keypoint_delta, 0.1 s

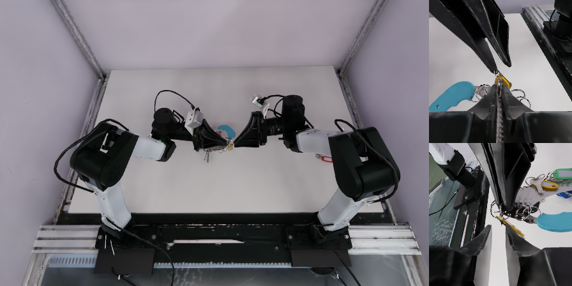R 59 684 393, -99 5 -9, -5 57 82, 11. L 5 686 394, 99 -4 -15, -15 -3 -99, 2. Camera 853, -3 87 49, 100 3 0

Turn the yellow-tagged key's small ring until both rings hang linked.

R496503498500504506501499498 L502499498501501503499500494
